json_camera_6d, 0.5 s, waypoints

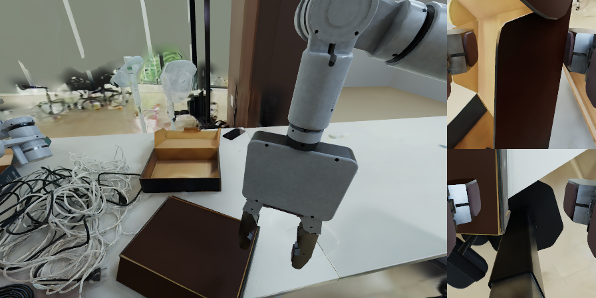R 107 229 442, -3 85 53, 93 23 -30, 101. L -1008 95 501, -91 38 -17, -17 4 98, 102. Base. Camera 609, 3 -84 -54
{"right": {"position": [0.107, 0.229, 0.442], "rotation": [0.378, -0.484, 0.790, 0.925, 0.227, -0.304], "gripper": 0.101}, "left": {"position": [-1.008, 0.095, 0.501], "rotation": [-0.387, -0.922, -0.025, -0.168, 0.044, 0.985], "gripper": 0.102}, "base": [0.000, 0.000, 0.000]}

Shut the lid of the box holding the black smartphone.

{"right": {"position": [0.107, 0.229, 0.442], "rotation": [0.377, -0.484, 0.789, 0.926, 0.226, -0.303], "gripper": 0.101}, "left": {"position": [-0.954, 0.098, 0.451], "rotation": [-0.316, -0.882, -0.351, -0.321, -0.249, 0.914], "gripper": 0.101}, "base": [0.000, 0.000, 0.000]}
